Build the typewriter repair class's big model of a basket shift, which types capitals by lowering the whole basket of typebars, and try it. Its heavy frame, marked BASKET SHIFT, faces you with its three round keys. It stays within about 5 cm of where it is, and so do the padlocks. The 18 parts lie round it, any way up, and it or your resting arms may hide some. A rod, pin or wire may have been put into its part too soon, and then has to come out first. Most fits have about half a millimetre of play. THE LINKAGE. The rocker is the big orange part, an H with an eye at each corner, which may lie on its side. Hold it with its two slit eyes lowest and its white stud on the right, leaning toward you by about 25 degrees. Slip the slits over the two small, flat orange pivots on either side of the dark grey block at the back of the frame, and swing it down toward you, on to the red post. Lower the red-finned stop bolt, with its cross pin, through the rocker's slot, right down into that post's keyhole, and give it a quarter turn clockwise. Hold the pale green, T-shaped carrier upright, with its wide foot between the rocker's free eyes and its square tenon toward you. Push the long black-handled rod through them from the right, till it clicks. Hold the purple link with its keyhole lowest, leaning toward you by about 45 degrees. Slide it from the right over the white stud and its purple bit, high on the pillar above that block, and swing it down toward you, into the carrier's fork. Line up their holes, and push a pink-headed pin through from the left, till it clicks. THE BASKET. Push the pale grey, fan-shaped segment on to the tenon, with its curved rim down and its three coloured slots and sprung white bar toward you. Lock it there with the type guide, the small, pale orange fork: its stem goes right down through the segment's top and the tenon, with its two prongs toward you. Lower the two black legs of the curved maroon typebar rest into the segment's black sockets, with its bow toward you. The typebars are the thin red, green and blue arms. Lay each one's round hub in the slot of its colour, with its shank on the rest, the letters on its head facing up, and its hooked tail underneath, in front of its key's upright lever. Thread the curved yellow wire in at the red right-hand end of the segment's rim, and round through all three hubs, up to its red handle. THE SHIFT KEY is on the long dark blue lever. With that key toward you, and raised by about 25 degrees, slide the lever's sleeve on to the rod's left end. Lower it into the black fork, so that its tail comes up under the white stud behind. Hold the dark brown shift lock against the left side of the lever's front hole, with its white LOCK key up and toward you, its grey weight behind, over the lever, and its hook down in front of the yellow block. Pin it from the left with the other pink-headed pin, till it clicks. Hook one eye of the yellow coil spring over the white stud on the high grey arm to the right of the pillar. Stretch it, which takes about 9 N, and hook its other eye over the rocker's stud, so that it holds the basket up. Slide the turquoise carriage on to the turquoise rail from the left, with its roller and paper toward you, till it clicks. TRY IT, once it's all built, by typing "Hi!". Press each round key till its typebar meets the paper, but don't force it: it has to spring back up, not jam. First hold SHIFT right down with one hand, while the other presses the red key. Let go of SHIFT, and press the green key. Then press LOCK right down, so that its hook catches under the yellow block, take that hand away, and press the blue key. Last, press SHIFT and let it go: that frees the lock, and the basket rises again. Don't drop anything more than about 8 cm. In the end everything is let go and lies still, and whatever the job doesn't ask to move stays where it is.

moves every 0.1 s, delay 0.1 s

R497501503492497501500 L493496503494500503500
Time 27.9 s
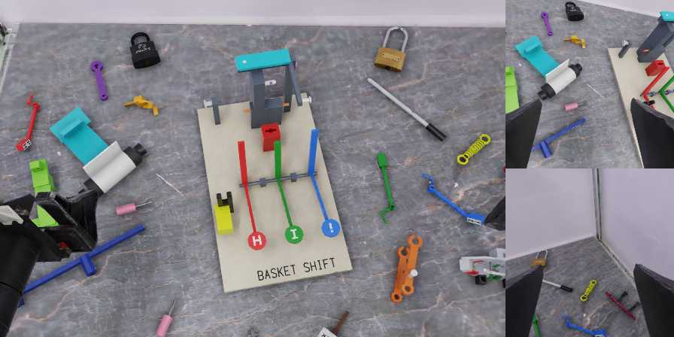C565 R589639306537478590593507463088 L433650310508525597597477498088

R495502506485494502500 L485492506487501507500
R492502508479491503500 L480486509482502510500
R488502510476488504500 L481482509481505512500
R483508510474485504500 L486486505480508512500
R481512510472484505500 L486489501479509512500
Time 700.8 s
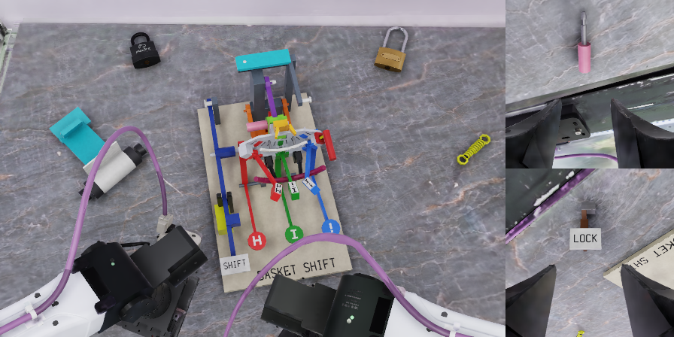C565 R523696271494599490420501560063 L458702275503600508594499467048

R501516498
R501516497
R500515497
R501516497
R500516497
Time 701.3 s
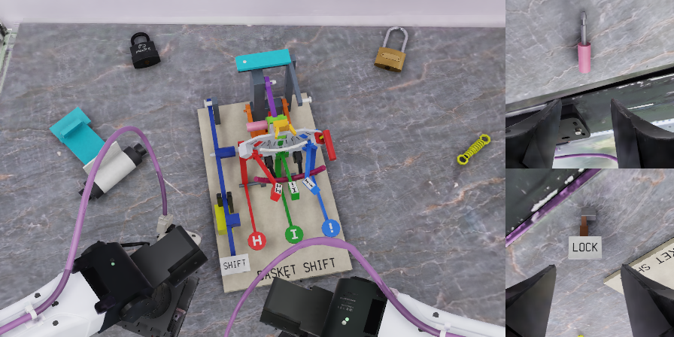C565 R523700271494599490420501560063 L458702275503600508594499467048

R501514497
R501514497
R501515497
R502514497499503500500
R502515497499503500500
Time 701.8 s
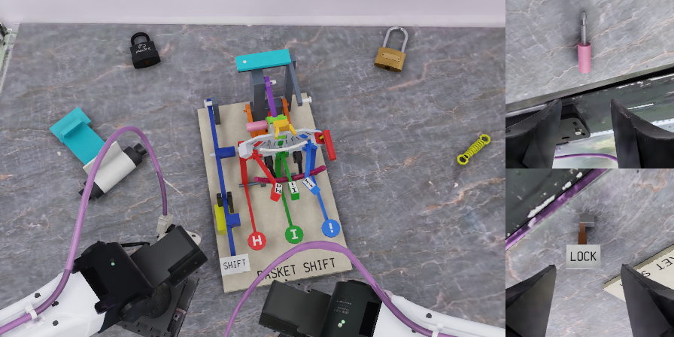C565 R522703270494599490420501559063 L458702275503600508594499467048

R501514497
R501513497
R502511497
R502509497
R503508497
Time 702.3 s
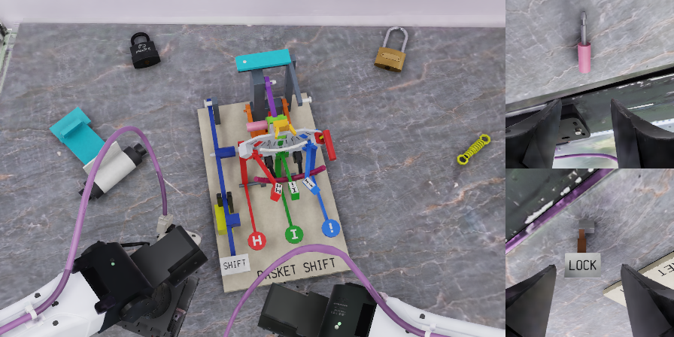C565 R522705270493599490420501560063 L458702275503600508594499467048

R503508497
R503506497
R501503499
hold
hold
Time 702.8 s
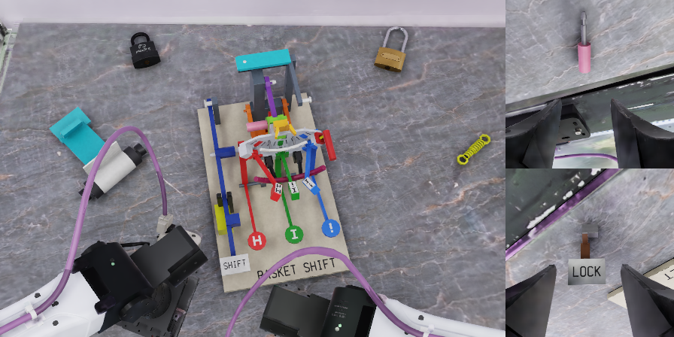C565 R523706270493599489421501562063 L458702275503600508594499467048

hold
hold
R501500501500500500460
R501500501500500500460
R501491501500500500460
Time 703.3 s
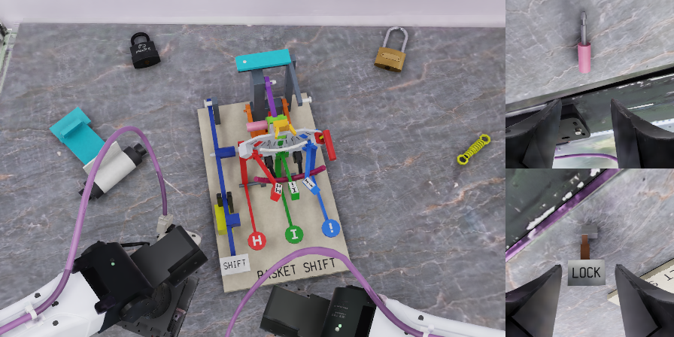C565 R522707270493599489421501562033 L458702275503600508594499467048

R501482501500500500468
R501473501500500500468
R499465501500500501468
R498469502
R501478501
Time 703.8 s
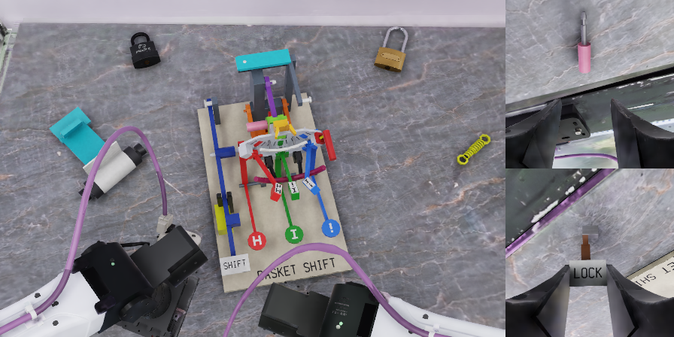C565 R522701270493599489421501562033 L458702275503600508594499467048

R503488500
R502491500
R500491501
R499491501
R499491502
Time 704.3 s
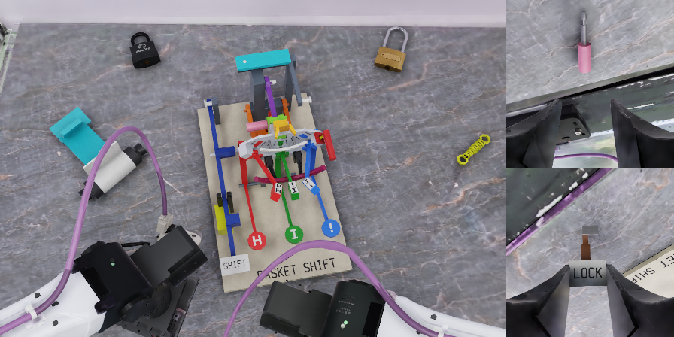C565 R523700269494599488421503562033 L458702275503600508594499467048

R498492502
R499496501
hold
hold
hold
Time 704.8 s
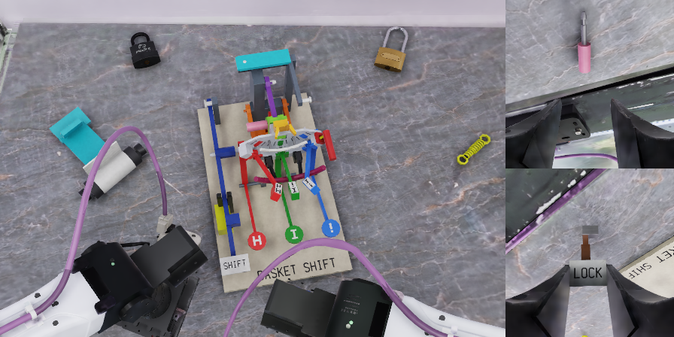C565 R523697269493599489421501562033 L458702275503600508594499467048

hold
R495494505501507504490 L499501497507500497500
R490487509502514508490 L498501495515499495500
R486481513503520512490 L497501493522498492500
R481478515505524515490 L500498495526497489500
R479478516505525516490 L501498499528495488500
R478480516505526517490 L500499501528493489500
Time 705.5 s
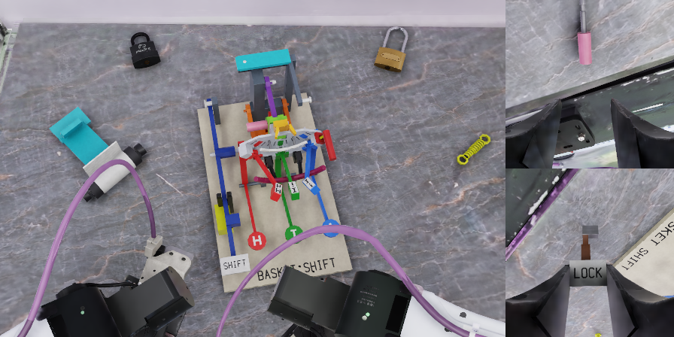C565 R521692273482598494434493575033 L456703269512595528592499461048

R477480518505527517490 L500500502528491489500
R476480520506528517490 L499499503528490489500
R476479522506528517490 L499498507521489491500
R475478524507529518490 L498497511514488494500
R475478524507529518490 L498496514508488495500
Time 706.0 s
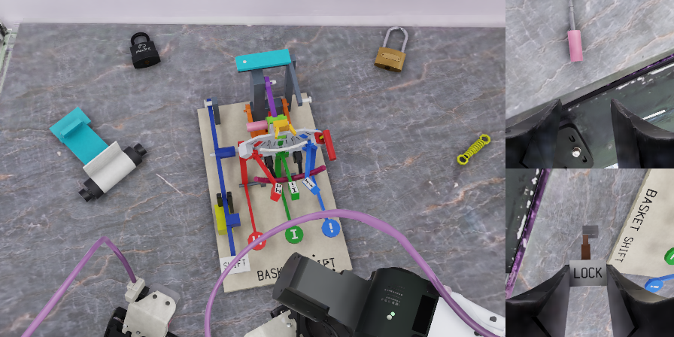C565 R516687277466594504461482590033 L456703266523583550592499460048

R474476524508529519490 L498497512506491497500
R474476524508529519490 L498498509504493498500
R474475525509529520490 L498499507504495499500
R473475525509530520490 L498499505503496499500
R473474526509530521490 L498500504502498500500
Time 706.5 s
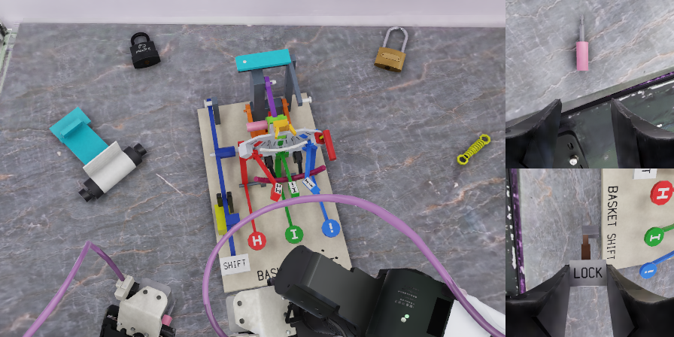C565 R511681283456587521493473596033 L456702268521580556594498467048

R473474525509529521490
R472474525509529521490
R473473525509530522490
R472473525509530522490
R472473525509530522490
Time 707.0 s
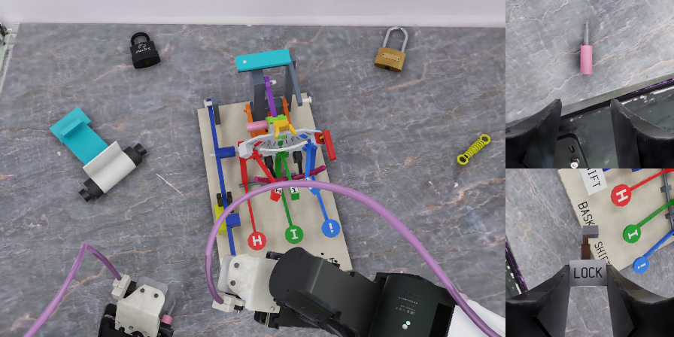C565 R507677288452578540526470592033 L456702269520580557595499468048

R472474526509530522490
R473475526509531522490
R474476526509531522490
R474475525509531523490
R475474525510531523490
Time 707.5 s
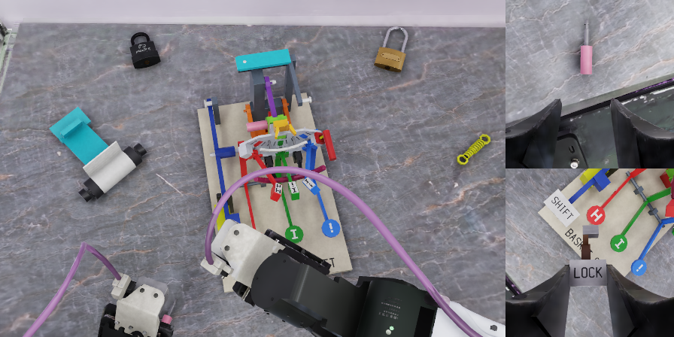C565 R501673293455568558557471577033 L456702269520580557595498468048

R476474525510531523490
R477475525510531523490
R478476524510532523490
R479477523510532523490
R483479518509525519490
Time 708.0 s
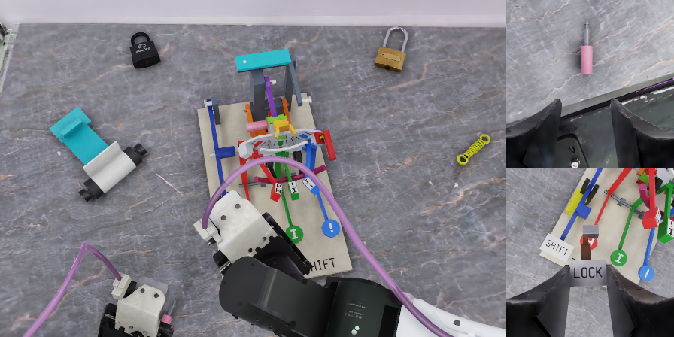C565 R495669299465557574581479554033 L455702269520580557595499468048

R486480517509523518490
R488481516508521517490
R487482516508521516490
R489486512507517513490
R491488511507516512490
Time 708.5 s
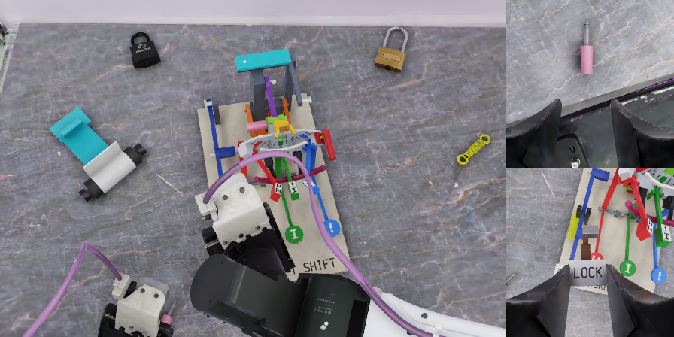C565 R491666303474550583593489536033 L455702269520580557595499468048

R493490510507516511490
R492489511508517511490
R492490511508517510490
R495492508507514508490
R498492506506511506490
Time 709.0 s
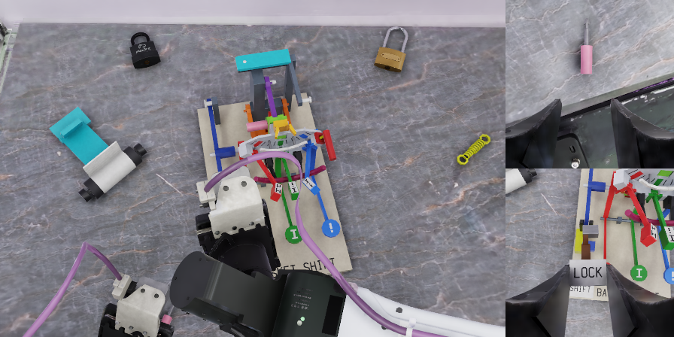C565 R489665306481546587597497523033 L456702269520580556595499468048

R499492504506508504490
R499492503506506504490
R498493503506505503490
R498494503506505503490
R498495503505505502490
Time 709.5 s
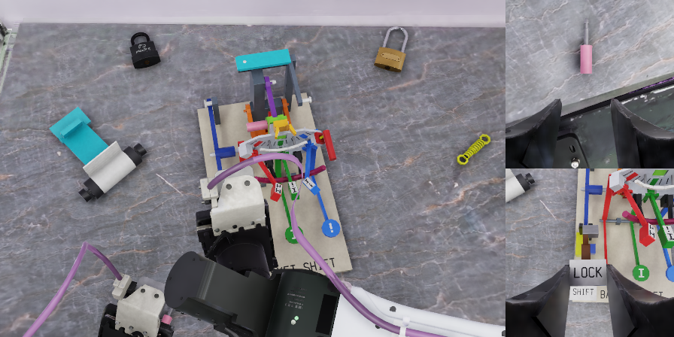C565 R489664306483544588598498520033 L456702269520580556595499468048

R498495503504504502490
R499495503503503502490
R499495502502501502490
R499496501
R499497500
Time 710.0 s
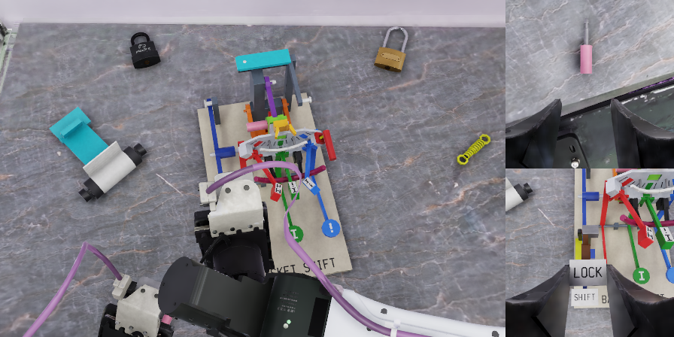C565 R488663307486541590599499516033 L456702269520580556595499468048

hold
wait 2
L501502501
L501505503
L501506504
L501507504
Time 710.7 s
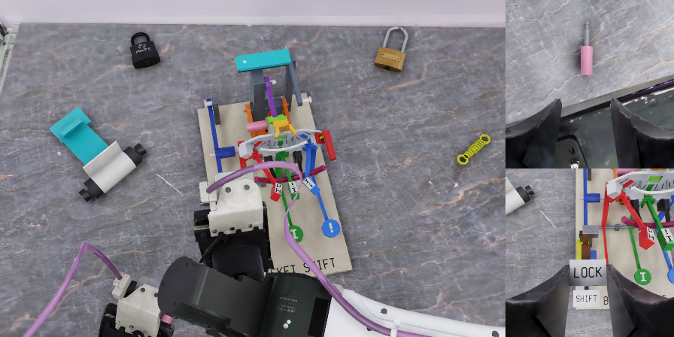C565 R488663307486541590599499516033 L455704270520580557595499469048

L503507503
L503507503
L504507503
L504507504
L504506503
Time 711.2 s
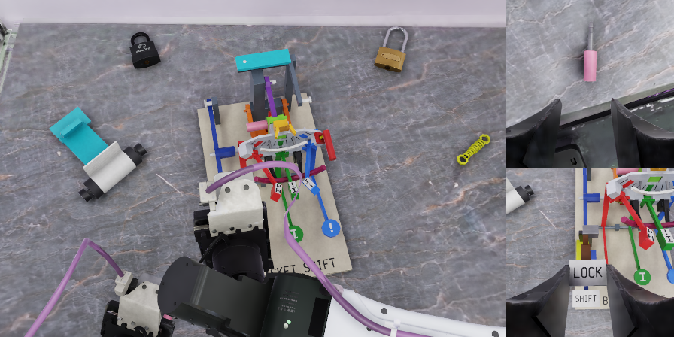C565 R488663307486540590599499516033 L455706271520580557595499469048

L504507503
L504507503
L504507503499501501500
L504508503
L504508503
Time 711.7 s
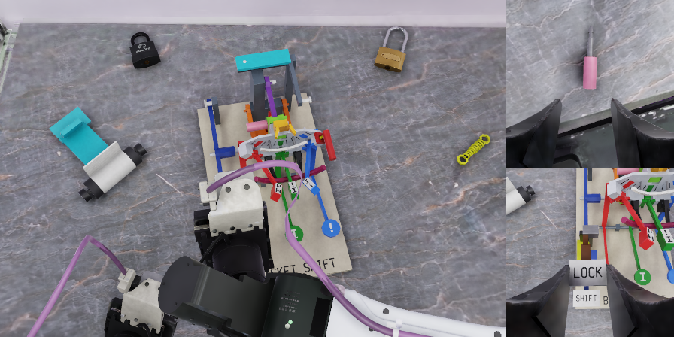C565 R488663307485541590599499516033 L456709272519580557595499469048

L504508503
L504507504
L505507505
L504506504
L505506503
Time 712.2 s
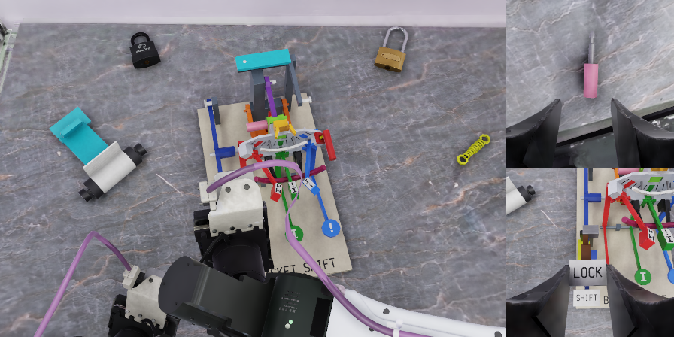C565 R488663306485541590599500517033 L456712274519581556595499470048

L505506504
L505505503
L504506504
L505506504
L505506504
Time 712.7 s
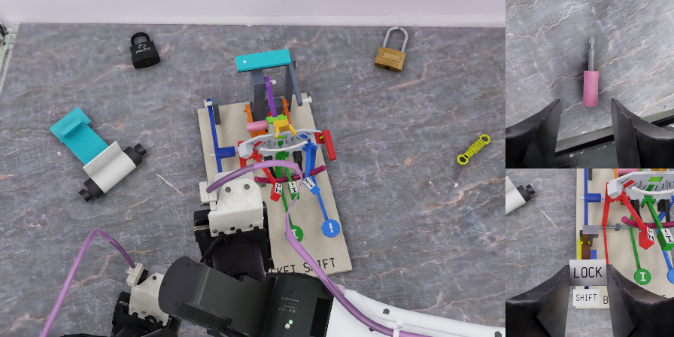C565 R488663306485541590599499517033 L457714275519581556595499469048

L504504502
L505501501
L504500500
L503500500
L502500500
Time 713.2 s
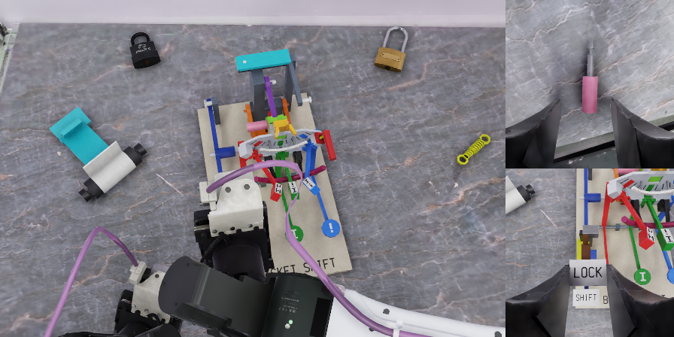C565 R488663306485541590599499517033 L457715276519580556595499469048

hold
hold
hold
L501500500500501499460
L501499500500500499460
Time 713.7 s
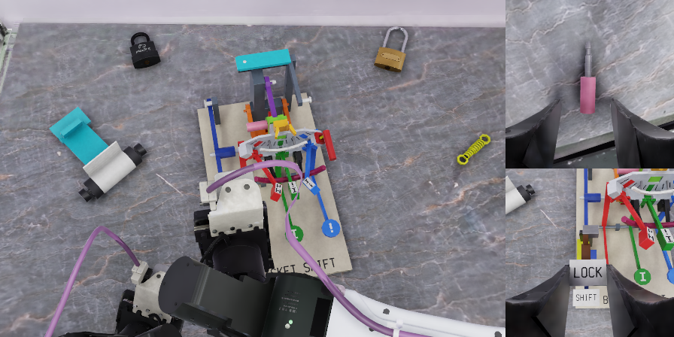C565 R488663306485541590599499517033 L458715276520581556595499468035

L500490500500500499465
L500481500500500499487
L500473500500500500488
L500467501500500500488
L500474501
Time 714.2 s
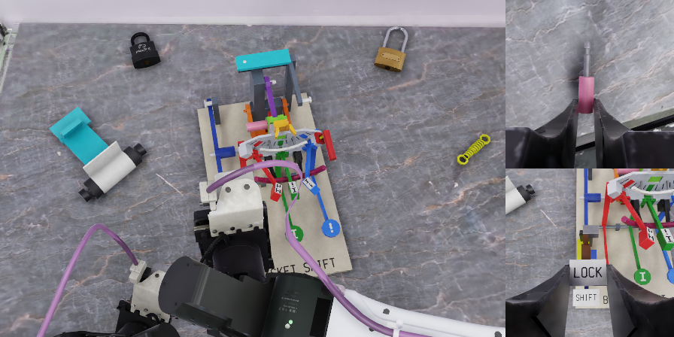C565 R488663306485541590599499517033 L458710276522580556594497467013

L497485500
L495494498
L497495499
L500494500
L501493501
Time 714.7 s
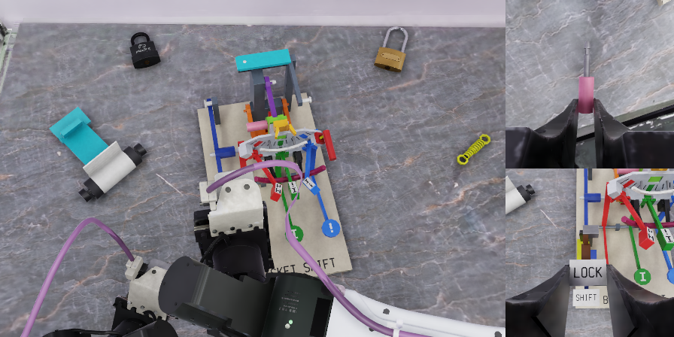C565 R488663306485541590599499517033 L457708276520581555595499467013

L502493501
L502494501
L501497501
hold
hold
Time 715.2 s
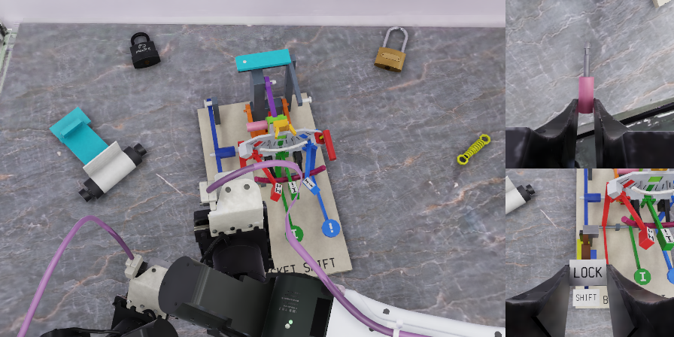C565 R488663306485541590599499517033 L458706276520581555595499467013

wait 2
R493514501 L489499507499505497490
R486527501 L478498514497511495490
R483532501 L474500516497513495490
R480545500 L475504514496523495490
R480551499 L481511509493532497490
